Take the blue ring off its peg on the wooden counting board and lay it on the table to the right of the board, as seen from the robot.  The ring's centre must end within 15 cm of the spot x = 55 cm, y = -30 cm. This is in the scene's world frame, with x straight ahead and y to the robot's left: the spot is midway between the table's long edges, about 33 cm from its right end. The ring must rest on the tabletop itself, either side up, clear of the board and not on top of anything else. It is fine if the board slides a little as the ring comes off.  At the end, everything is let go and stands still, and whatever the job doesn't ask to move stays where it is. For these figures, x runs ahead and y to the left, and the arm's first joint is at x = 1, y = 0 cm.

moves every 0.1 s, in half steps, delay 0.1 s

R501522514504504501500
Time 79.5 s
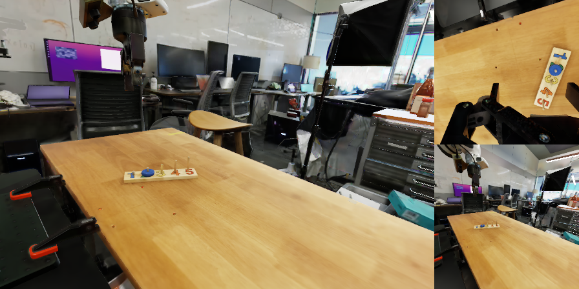C518 R453516391510597478450524583084e381401319

R504544528507506503500
R505568544511510504493
R504584552513514505493
R503590556514514507500
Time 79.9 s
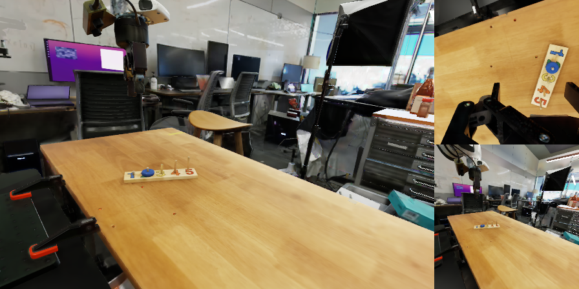C518 R454522396509598482452521586076e385401323

R503570546511512506500
R503570544511512506500
R505572546511514506500
R508580549513516505500
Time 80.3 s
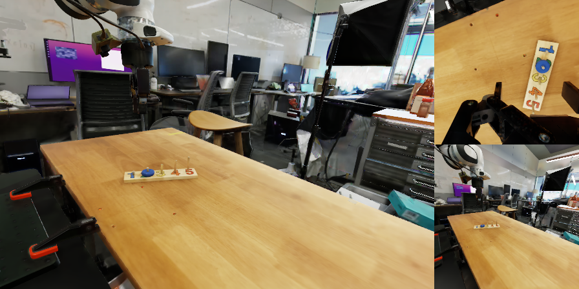C518 R454534402506599487456515589076e394401330

R506566540511512504500
R507572535511512506492
R509576535513514505492
R509586535513516505495
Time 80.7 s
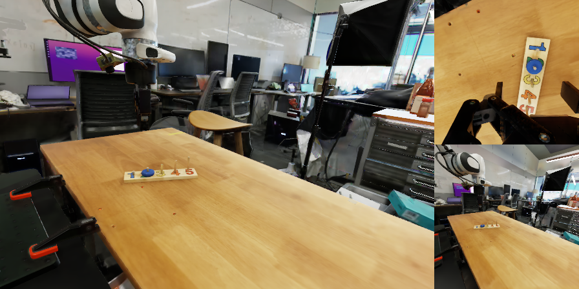C518 R454545406503600492461509591068e402403337

R508570527511514504500
R509576523509512504500
R510580520509510502500
R512586520509510502500
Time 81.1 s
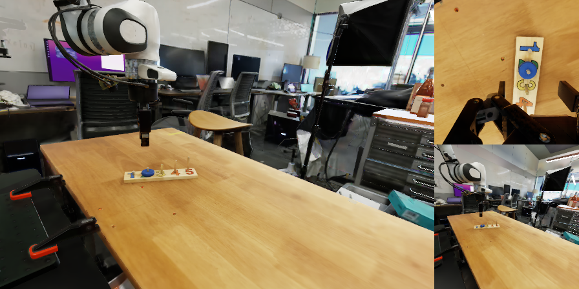C518 R453555409501600497465503594068e410406343

R513574516506508501500
R515570511
R515560511
R515552511
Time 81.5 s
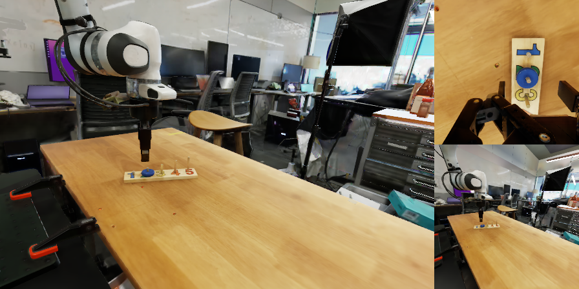C518 R454567410499600500469500595068e418411350

R513544512
R511536512
R511530512
R511526512
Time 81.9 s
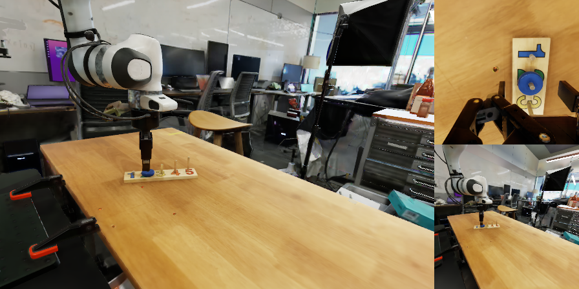C518 R454572410499600500469500595068e422414353

R510524510
R510522508
R510522508
R510518508
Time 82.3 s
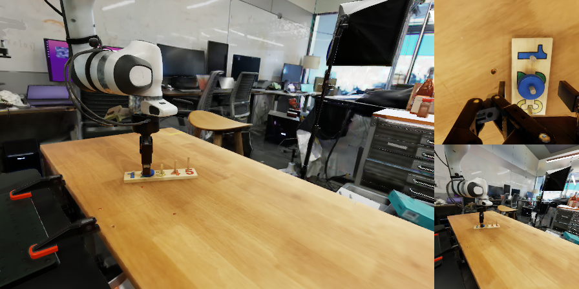C518 R454576411499600500469500595068e424416356

R510512508
R510506508
R510502508
R509502506
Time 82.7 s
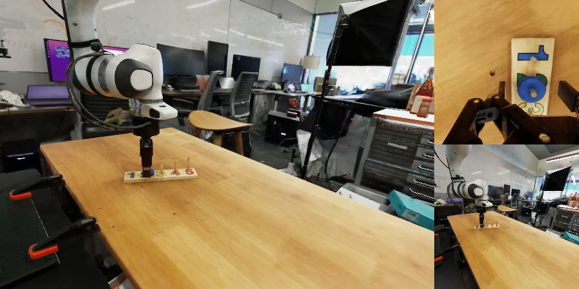C518 R454577411499600500469500595068e425417357

R507502505
R505502503
hold
hold
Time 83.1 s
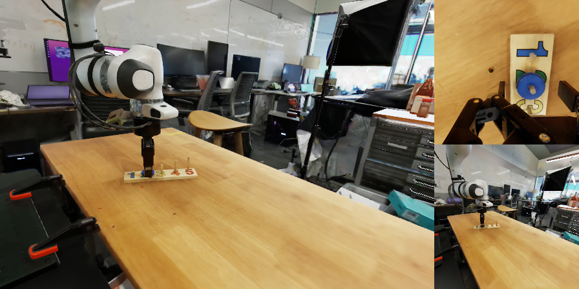C518 R455577412500600500469500595068e425417357

hold
hold
R500498498500500500460
R500498498500500500460
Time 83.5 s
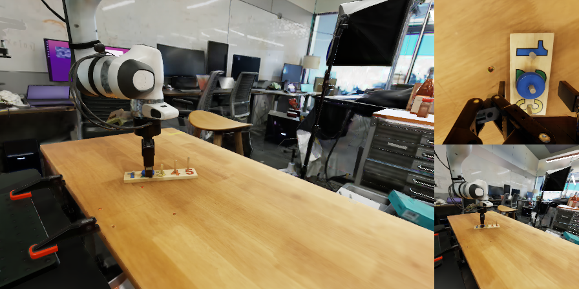C518 R455577412500600500469500595067e425418358

R500498498500500500460
R500500498500500500469
R500498498500500500478
R500498498500500500486
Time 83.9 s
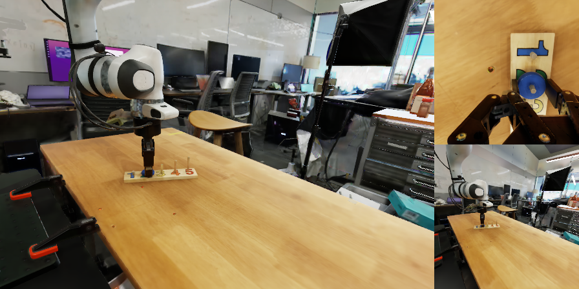C518 R455577412500600500469500595038e425417357

R497490495500500500487
R494484493500500500487
R494464493
R494444493
R494416493
R494396491
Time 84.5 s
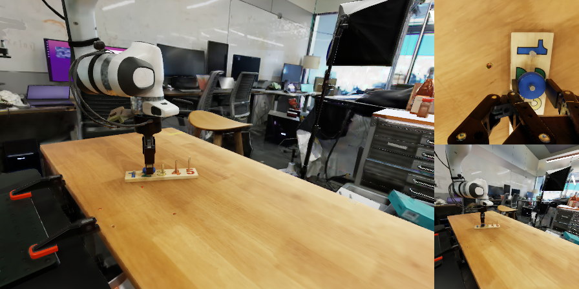C518 R456573413501600501469499595038e423415355

R493414485
R492440481
R487468476497496505490
R485486477495498505490
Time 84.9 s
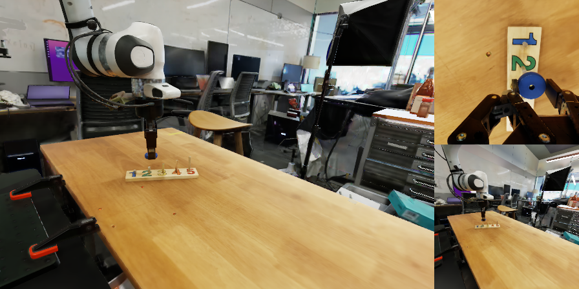C518 R457563414502600502470499595038e418411350

R485492478495498507490
R488492482497498505490
R491490486
R496492491
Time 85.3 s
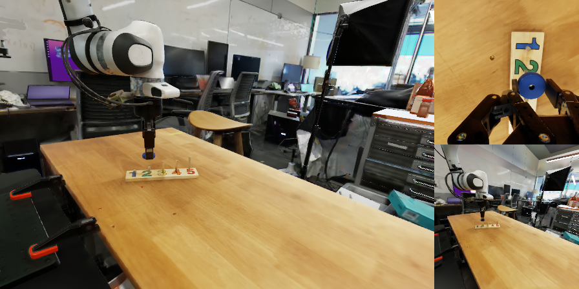C518 R455563412500600500469500595038e418410349

R497494495
R498496498
hold
hold
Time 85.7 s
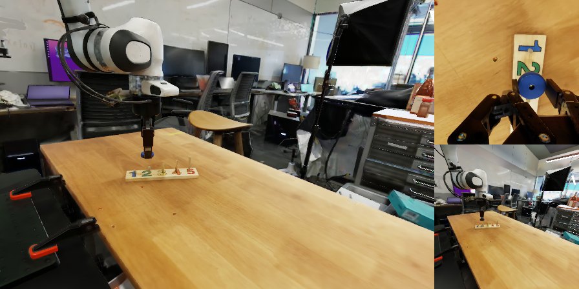C518 R455562412500600500469500595038e417409348

hold
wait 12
R524502489
R548502474
R572502461
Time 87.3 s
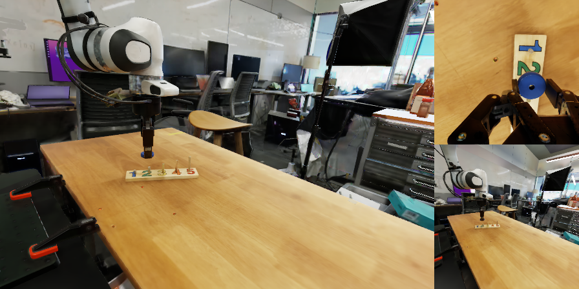C518 R457562410500600500469500595038e417409347

R585502454
R591502455
R567502470
R566504472
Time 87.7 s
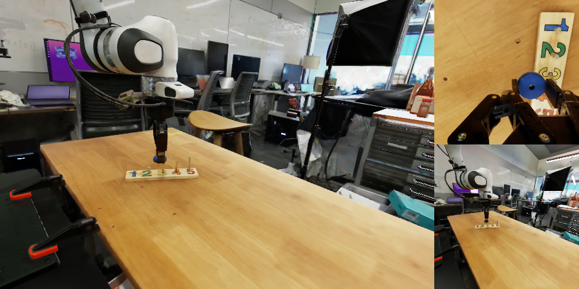C518 R468562403501600500469500595038e420409345

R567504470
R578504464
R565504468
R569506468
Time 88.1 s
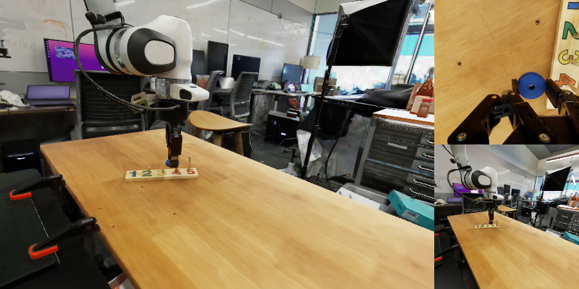C518 R479562397501600501469500595038e423410343

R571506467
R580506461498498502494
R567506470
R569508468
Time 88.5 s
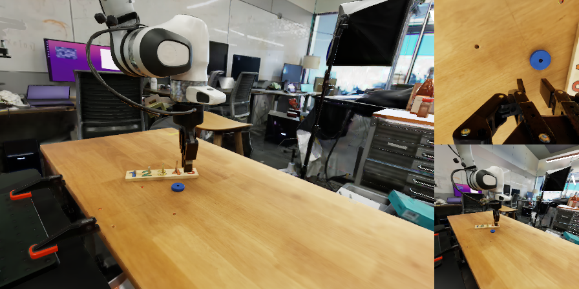C518 R488562392501600501469500595024e427412342

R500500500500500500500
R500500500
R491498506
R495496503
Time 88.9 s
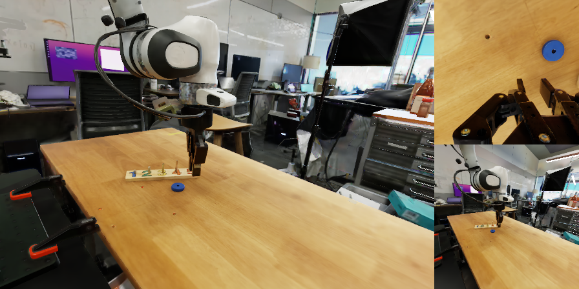C518 R492563389501600500469500595024e429413341

R496496503
R496496503
R482508514500500500540
R468518525500500500540
R451536539500500500540
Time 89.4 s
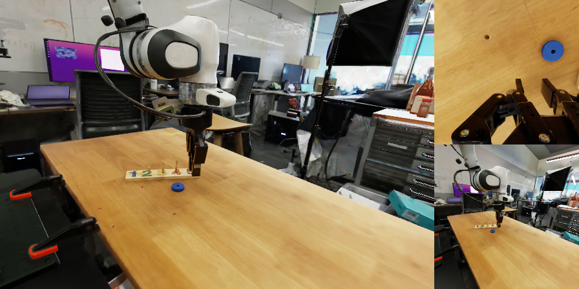C518 R491563390500600500469500595037e429413342

R444548546500502500532
R448552545500502500523
R466540531500502498514
R484540520
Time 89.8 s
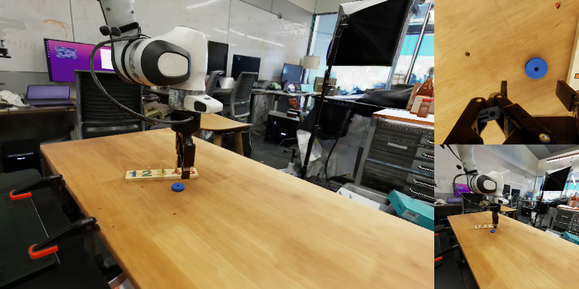C518 R482569396498600500469499595070e430415346

R496538511
R502540508
R502538508
R502534510
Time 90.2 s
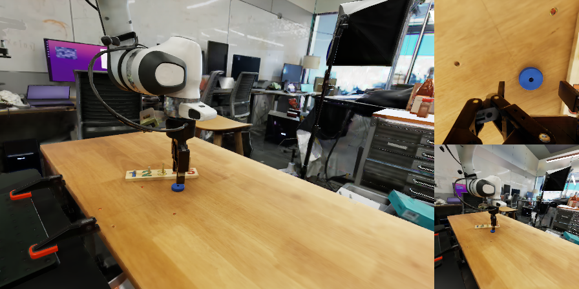C518 R480574397498600500470500595069e432417349

R504530511
R506526511
R507526513
R507526513
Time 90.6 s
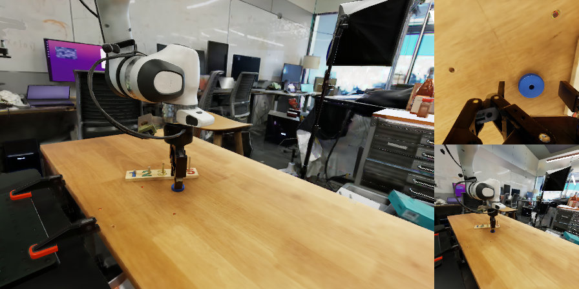C518 R479577397498600500470500595069e434419350

R508520511
R510516510
R510510510
R512508508
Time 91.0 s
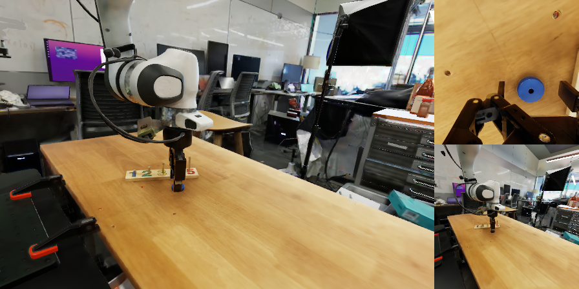C518 R478579397498600500470500595069e435420352

R510506508
R510506508
R507506507
R505506505
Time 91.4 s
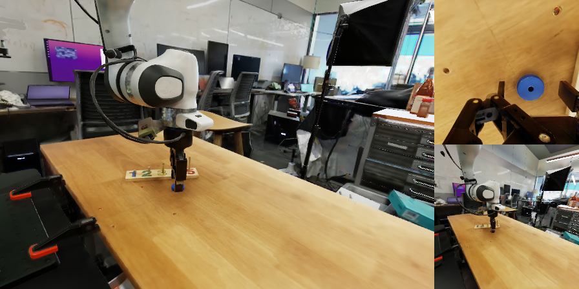C518 R479579398500600500470500595069e435420352

R503504504
hold
hold
hold
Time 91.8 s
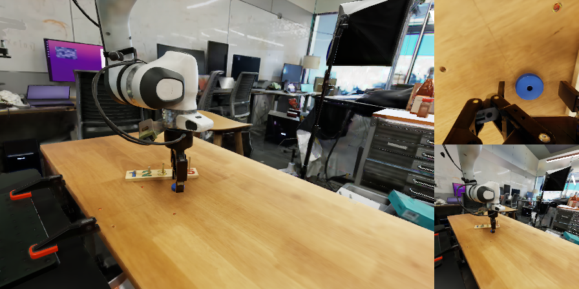C518 R480580399500600500470500595069e435421353

hold
hold
R500498498500500500460
R500498498500500500460
R500498498500500500460
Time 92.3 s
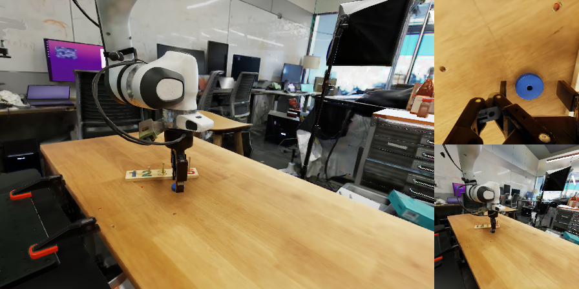C518 R480580399500600500470500595056e435421353

R500498498500500500469
R500498498500500500478
R500498498500500500487
R497490496500500500487
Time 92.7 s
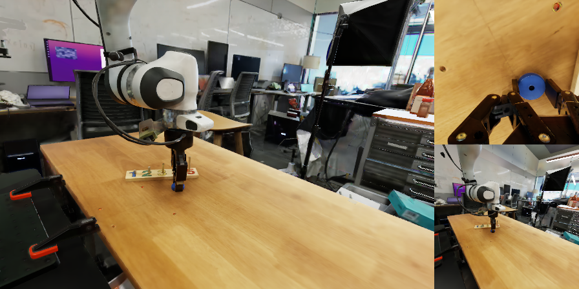C518 R480580399500600500470500595037e435421353

R494482493500500500487
R494462493
R494444493
R493406493
R490376492
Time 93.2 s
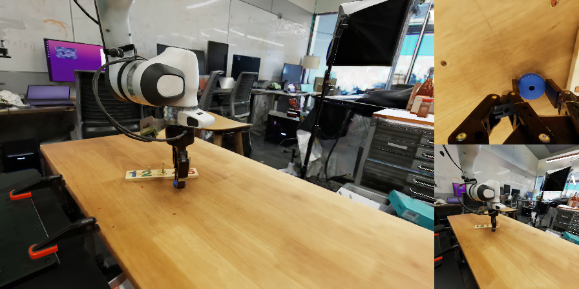C518 R481575400502600501470500595037e432418351

R486396491
R483426485
R478464482499498506490
R476488482500498508490
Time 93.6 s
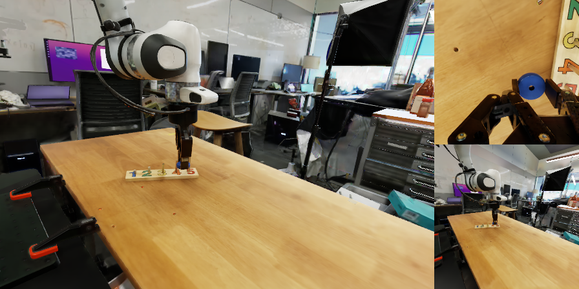C518 R482563400503600501470500596037e426413346

R478496484500498508490
R481496488499498506490
R486494491
R491492496
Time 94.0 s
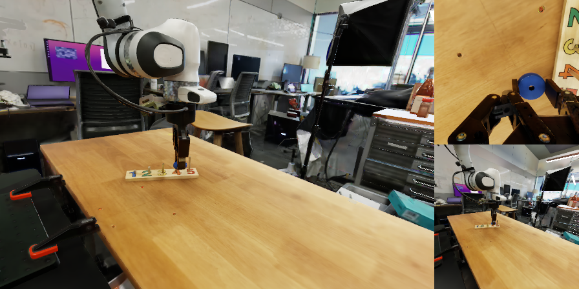C518 R480563399501600500470500595037e425412345

R495492497
R498494498
hold
hold
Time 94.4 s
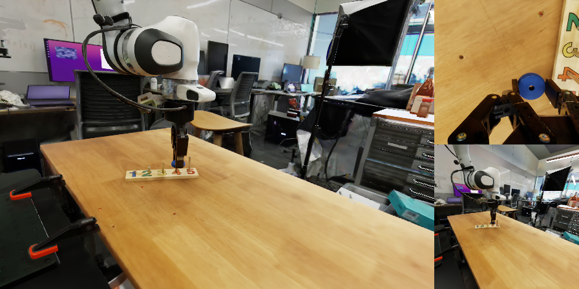C518 R479562398500600500469500595037e424411344

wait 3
R502502502
R502502502
R502502502
R502502502
R502502502
R502502502
R502502502
R502502502
R502502502
R502502502
R524502489
R546502476
R570502461
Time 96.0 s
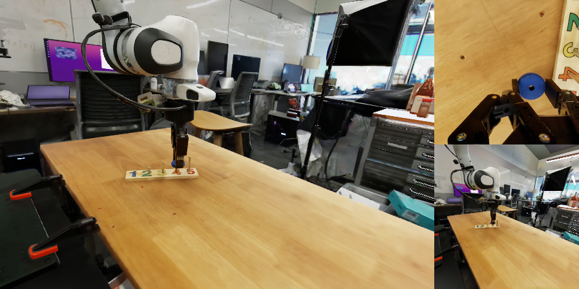C518 R481562397500600500470500595037e425411343

R585504454
R588506451
R563508469
R561508471
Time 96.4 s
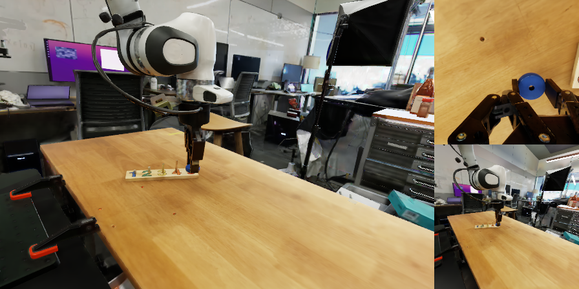C518 R493561389501600501470500596037e428412341

R563508471
R576508464
R561508471
R565510468
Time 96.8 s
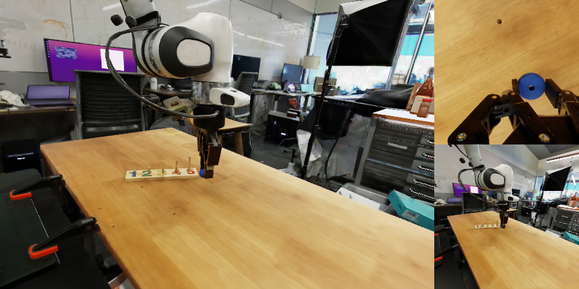C518 R502561384501600501470500596037e432414340

R567512468
R578512462
R561512471
R565516470
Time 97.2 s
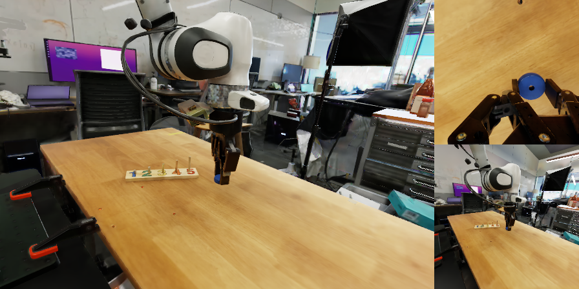C518 R512562378501600500470500596037e436416338

R569518468
R578520464
R562518473
R565524470
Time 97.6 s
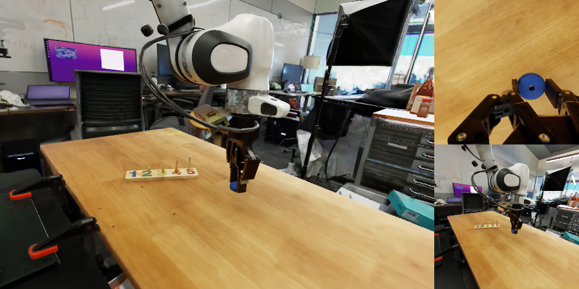C518 R521563372501600500470500596037e441419337

R569528470
R578532464
R562526473
R562538473
